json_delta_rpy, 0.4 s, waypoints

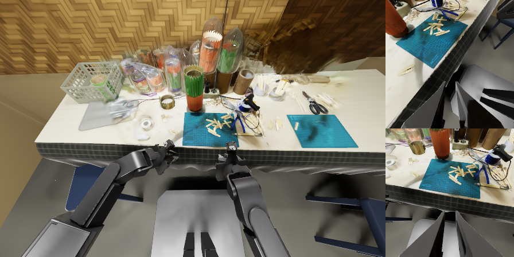R 373 -93 138, 74 10 -67, 13 -99 0, 21. L 393 104 95, 37 -63 -69, -86 -51 0, 20. Base. Camera 221 26 614, 51 0 -86, -1 -100 0

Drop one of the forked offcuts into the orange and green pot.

{"right": {"position": {"x": 0.0, "y": 0.1, "z": 0.0}, "rotation": {"roll": 0.0, "pitch": 0.0, "yaw": -0.1}}, "left": {"position": {"x": 0.1, "y": -0.2, "z": 0.0}, "grip": 0.21}, "base": {"forward": 19.1, "left": -6.8, "turn_left": -0.2}}
